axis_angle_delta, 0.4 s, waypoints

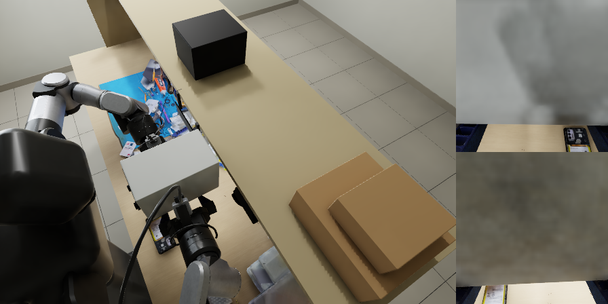R 292 -32 316, 5 93 -36, 100 -5 2, 103. L 290 53 317, 6 -94 -34, -100 -6 -1, 102. Camera 261 -369 1060, 28 48 -83, 87 -49 1

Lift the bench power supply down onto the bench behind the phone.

right position: -0.2 0.4 -2.4; rotation: 0.90 -0.41 0.12 0.5; gripper: 10.3
left position: -0.2 -0.3 -2.5; rotation: -0.27 -0.44 -0.85 0.8; gripper: 10.3
